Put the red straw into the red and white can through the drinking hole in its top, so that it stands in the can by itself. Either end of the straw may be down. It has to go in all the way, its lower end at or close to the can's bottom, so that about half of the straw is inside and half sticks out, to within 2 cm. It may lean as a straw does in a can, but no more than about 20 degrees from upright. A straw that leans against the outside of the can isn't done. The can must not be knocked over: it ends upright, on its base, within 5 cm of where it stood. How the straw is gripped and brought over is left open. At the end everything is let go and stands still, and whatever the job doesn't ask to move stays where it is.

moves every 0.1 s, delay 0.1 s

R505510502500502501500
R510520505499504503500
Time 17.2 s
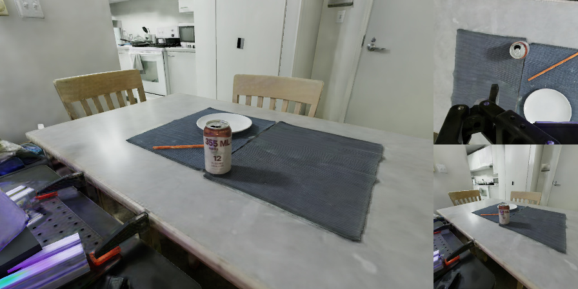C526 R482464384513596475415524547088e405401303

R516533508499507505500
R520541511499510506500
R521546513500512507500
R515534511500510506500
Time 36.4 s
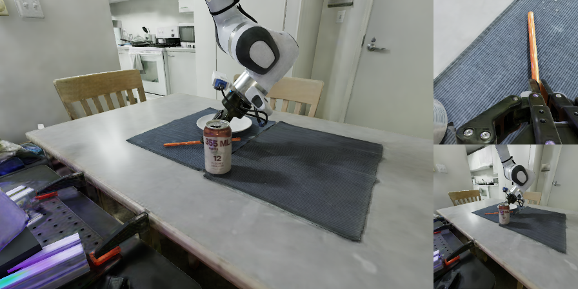C526 R488569402440580496500506600007e456434349

R495421483493508476493
R493425479493508476493
R494430476494508477493
R495436474494509477493
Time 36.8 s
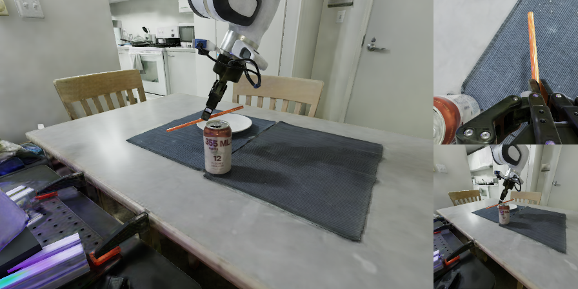C526 R489551399460591493509512599007e443419341

R497440473494509478493
R497443473495509478493
R498445473495509478493
R498448473495509477493
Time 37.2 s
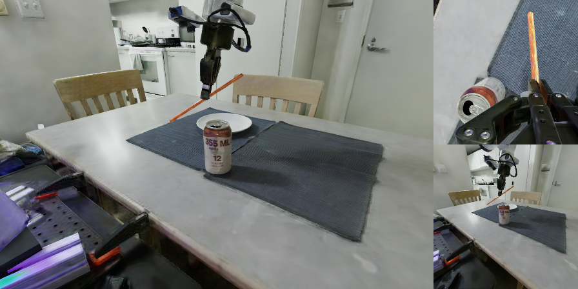C526 R490537392482598488521516597007e430408329

R498451473495509477493
R498454472495509478493
R498457472496509478493
R499461473495509478493
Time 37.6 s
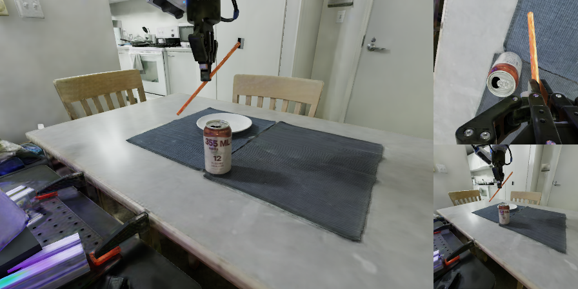C526 R492525385505598481533516593007e420403318

R499464473495509477493
R500468473495509477493
R500471471494509477493
R501475470493510477493
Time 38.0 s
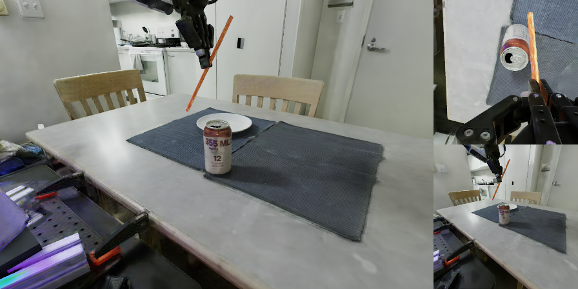C526 R493518380530592474544511589007e413401310

R503478469493510477493
R504482471493511477493
R505485472493510477493
R504487478495508483493
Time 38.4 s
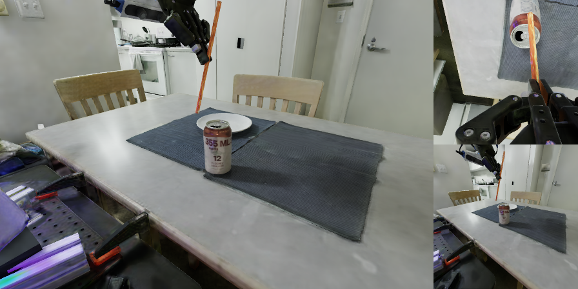C526 R493516374545582466553506585007e410401308

R504489481496507485493
R506489482496507486493
R506492483496506488493
R506495485497505492493
